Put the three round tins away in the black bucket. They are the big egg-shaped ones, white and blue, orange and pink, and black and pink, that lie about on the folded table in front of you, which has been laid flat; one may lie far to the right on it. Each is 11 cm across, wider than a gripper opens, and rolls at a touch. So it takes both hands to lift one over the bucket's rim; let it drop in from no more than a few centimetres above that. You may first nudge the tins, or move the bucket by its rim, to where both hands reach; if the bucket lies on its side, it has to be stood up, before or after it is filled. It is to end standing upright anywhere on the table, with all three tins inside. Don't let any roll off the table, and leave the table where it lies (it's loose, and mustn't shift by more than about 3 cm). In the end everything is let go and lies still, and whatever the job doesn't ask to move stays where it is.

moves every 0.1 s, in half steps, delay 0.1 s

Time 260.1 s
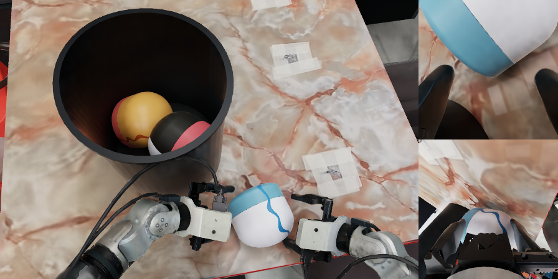C564 R536688300435561546485548414074e567635244 L509689304569568524484548414073e451639255

R475508494 L535504498
R470508495 L533500499
R478482499501498506500 L526478496501502502500
R482458500506496512500 L525452498503502505500
R487418505510492517500 L529406500511502505500
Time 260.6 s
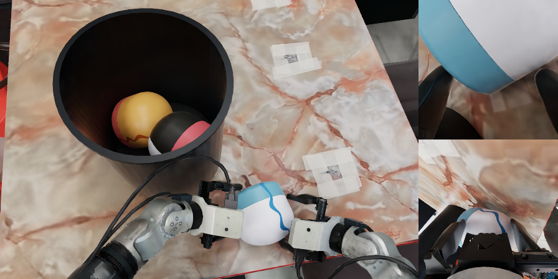C564 R534688301437563546485548414074e567635243 L512689305566570527486547413073e454639257

R493390515516492518500 L534376506515502506500
R489370520520490521500 L532356512519500504500
R487366522520492521500 L530352511519500504500
R482362523520490521500 L526352512518500502500
R481360522520490519500 L524350512518500502500
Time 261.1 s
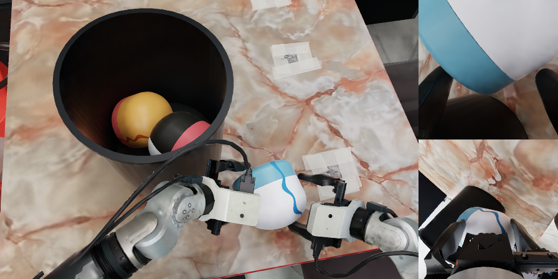C564 R536664306431552550483556419074e573626241 L513663309557573537483555418073e452632262

R476360523521488517500 L520352513518500500500
R474358525521488515500 L515354514519498498500
R465358529521486515500 L508358518519498496500
R460358530520484513500 L501360521519498496500
R447362535520482511500 L487366528518498494500
